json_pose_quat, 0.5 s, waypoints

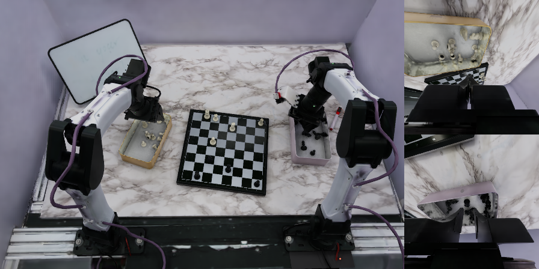R 360 -322 53, -1 18 -98, 94 -33 -8, 29. L 367 171 95, 25 -11 -96, 94 -22 27, 0. Camera -169 45 953, 48 -1 -88, -2 -100 1
{"right": {"position": [0.360, -0.322, 0.053], "rotation": [0.078, -0.815, -0.572, -0.046], "gripper": 0.029}, "left": {"position": [0.367, 0.171, 0.095], "rotation": [0.122, 0.779, 0.612, 0.062], "gripper": 0.000}}

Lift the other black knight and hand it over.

{"right": {"position": [0.359, -0.319, 0.046], "rotation": [0.086, -0.811, -0.578, -0.036], "gripper": 0.036}}
